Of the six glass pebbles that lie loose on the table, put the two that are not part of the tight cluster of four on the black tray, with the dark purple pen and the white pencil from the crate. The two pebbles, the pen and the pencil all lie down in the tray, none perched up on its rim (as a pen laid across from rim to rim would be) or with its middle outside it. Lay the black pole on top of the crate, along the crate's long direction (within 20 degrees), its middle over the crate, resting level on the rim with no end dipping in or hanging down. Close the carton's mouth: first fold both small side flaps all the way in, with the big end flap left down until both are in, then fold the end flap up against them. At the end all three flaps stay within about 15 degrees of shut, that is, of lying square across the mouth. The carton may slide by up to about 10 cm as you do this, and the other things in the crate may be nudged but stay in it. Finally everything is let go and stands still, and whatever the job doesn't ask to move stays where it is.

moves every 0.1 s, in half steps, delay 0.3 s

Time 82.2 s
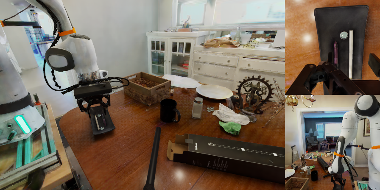C527 R441596383500600500405500469065e394432377

R562496429500510500500
R569496417499510499500
R559500427499506499500
R561502422497506500500
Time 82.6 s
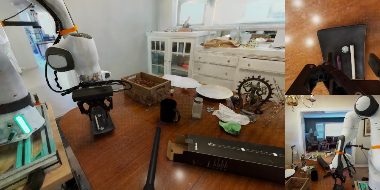C527 R446595375499600501403500477065e394431374

R562504418497506500500
R569504408497508500500
R559506421
R561508419496506501500
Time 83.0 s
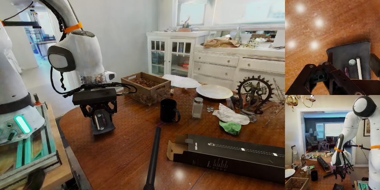C527 R453593366500600501401501484065e396432372

R562508418497508503500
R568508410499508501500
R559508421497506500500
R561508417497506500500
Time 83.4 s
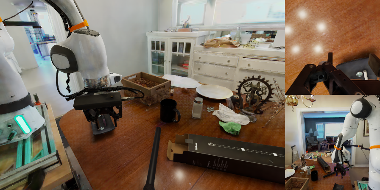C527 R460592356500600501401500490065e399433370

R562508415497508500500
R567508408499510501500
R558510422499506501500
R559510418499506501500
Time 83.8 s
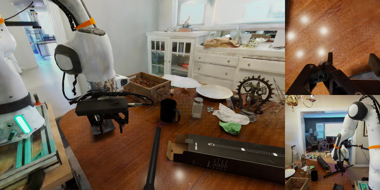C527 R467591347500600501400500496065e403434369

R562510415497508500500
R568510407497510500500
R559512421497506500500
R559512418499506501500
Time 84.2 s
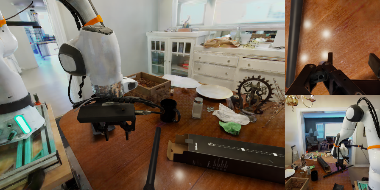C527 R473590337500600501400500502065e407436368

R562514415499506501500
R568512407500508500500
R559514421
R561518417500506500500
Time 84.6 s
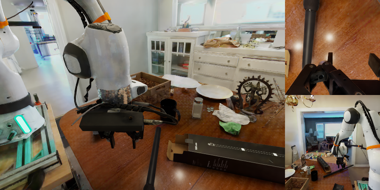C527 R480589327500600500400500509065e412439366

R562524415499508501500
R567528414497508500500
R559528424497506500500
R548544441
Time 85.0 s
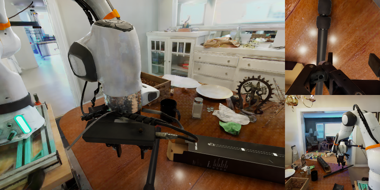C527 R486588317500600501401500515065e417443364

R538556456500502500500
R531562466
R528562472
R527554473
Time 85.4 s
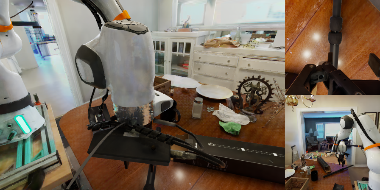C527 R492591309500600500402500519065e423447362

R525548475
R527542476500496497500
R525540477
R524538476
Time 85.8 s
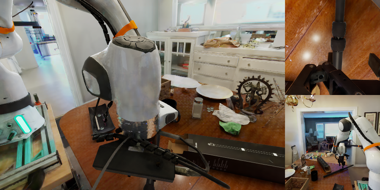C527 R493596308498600500402498521065e427451361

R524538476
R521534479
R520530480499496496500
R520526483499496496500
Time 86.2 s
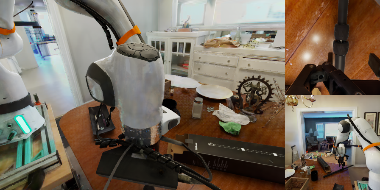C527 R494599307498600501402498521065e429454360

R518522484499496496500
R518522484499496496500
R518522484499496496500
R516520484499496496500
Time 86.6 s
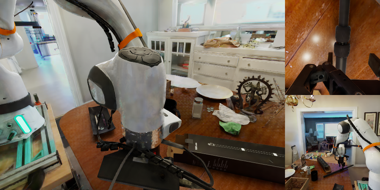C527 R494600306498600501402498521065e430455360

R511516486
R507510490
R504502496
hold
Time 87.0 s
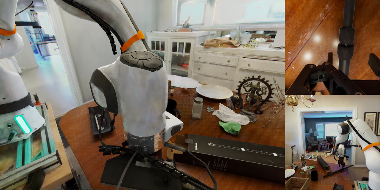C527 R496602305499600501402499520065e432457360

R500494503
R497494503
R497496503
R496496504
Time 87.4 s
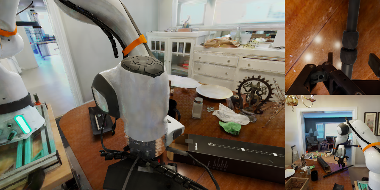C527 R497603304500600500402500520065e433458359

R496496504
R496496504
R496496504
R496496504
R496496504
R496496504
R496496504
R496496501
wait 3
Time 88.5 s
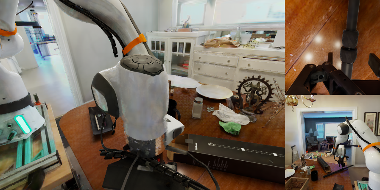C527 R496603304500600500402500520065e432457359

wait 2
R501518504
R503530508
R503538511
R503536506
R504538501
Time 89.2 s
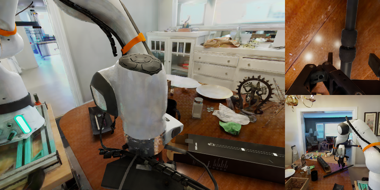C527 R496603305500600501402500520065e432457359

R506536497
R506534497
R508534497
R508534497
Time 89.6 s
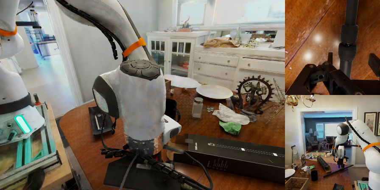C527 R496606307500600501402500520065e433458360

R510536496
R510532496
R510528493
R511522492
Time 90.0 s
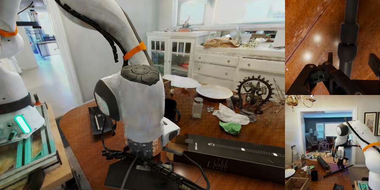C527 R495609308500600500402500520065e434460360

R513518490
R513516490
R513516490
R513516490
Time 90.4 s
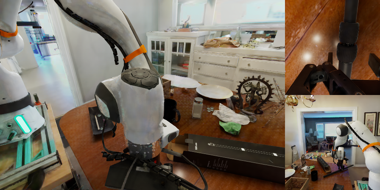C527 R495610309500600500402500520065e435461360

R508512492
R504508496
hold
hold
R500496503
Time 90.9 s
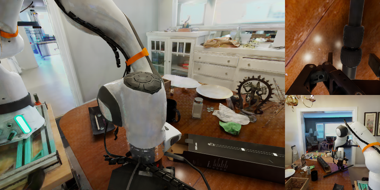C527 R497612307500600500402500520065e436463359

R500496503
R497496503
R497496503
R497496503
R497496503
R497496503
R497496503
R497496503
R497496503
R497496503
R497496503
R497496503
R497496503
R496498504
R496498501
R496500501500502500460
R497500500500502500460
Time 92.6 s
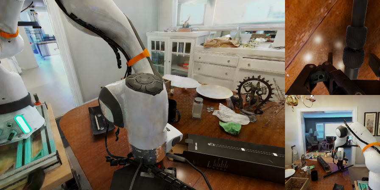C527 R497612307500600500402500520065e437463359

R497500500500500500460
R500500500500500500460
R500500500500500500460
R501500499500500500465
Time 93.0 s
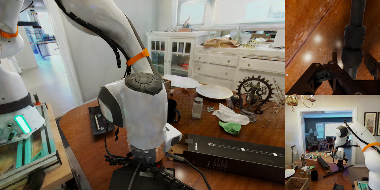C527 R497612308500600500402500520041e436463359

R501500499500500500465
R501500499500500500465
hold
hold
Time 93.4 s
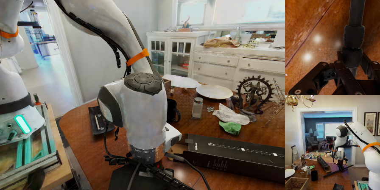C527 R497612308500600500402500520035e436462359

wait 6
R501452504
R501406510
R501368533500494500490
R497346559499492501490
R491368588499490501490
R486400602499490501490
R482430603499490501490
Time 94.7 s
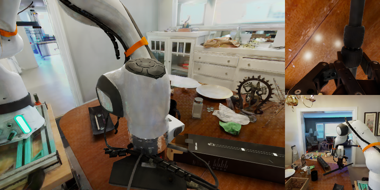C527 R499599309500600501401500517035e431456362

R479460572497494503490
R480472568497492503490
R484478569496492501490
R489478582496490501490
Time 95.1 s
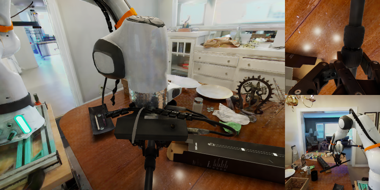C527 R499586324501600502401500510035e422446367

R493480566496492499490
R496478572496492499490
R497478574496490499490
R498476583494488497490
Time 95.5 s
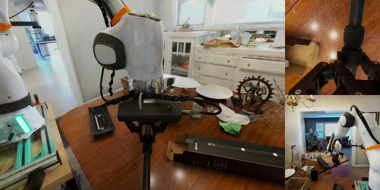C527 R497585335499600502400499504035e418443371

R499480569496492496490
R500480574496492496490
R500480576496490496490
R503478585496488496490
